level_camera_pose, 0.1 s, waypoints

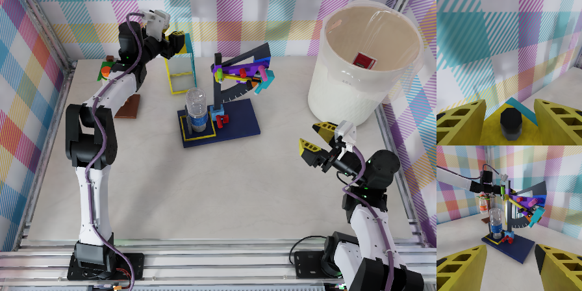R 221 704 436, -73 -4 68, 68 0 73, 54. L -145 699 816, 56 13 82, 82 3 -57, 53. Camera 948, -1 87 50, 100 1 0
R555676359427496568568500573054 L464675454556513582582503443053

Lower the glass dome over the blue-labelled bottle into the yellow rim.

R555676359427496568568499573054 L464682455556517581583499444054
